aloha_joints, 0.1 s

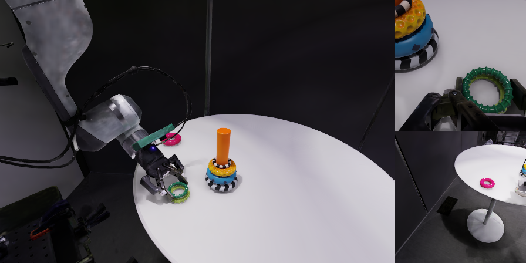R joints 5 25 3 -137 -81 124 -21, 467 -105 19, 16 -80 -58, -98 -20 0, 64. Camera 252 -417 428, 60 64 -48, 72 -69 -2
[0.094, 0.440, 0.045, -2.385, -1.414, 2.159, -0.363, 0.72]

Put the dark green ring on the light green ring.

[0.094, 0.437, 0.045, -2.384, -1.410, 2.155, -0.369, 0.32]
